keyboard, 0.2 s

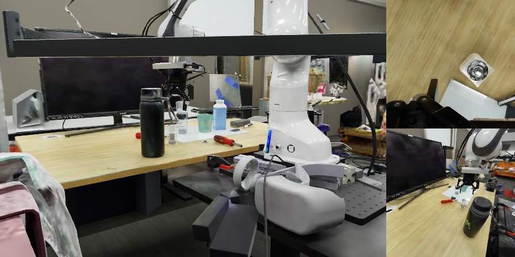R -76 149 1229, -11 97 -23, -88 2 48, 87. Camera 286, 0 18 98, 100 0 0

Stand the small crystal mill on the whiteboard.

> a1 w1
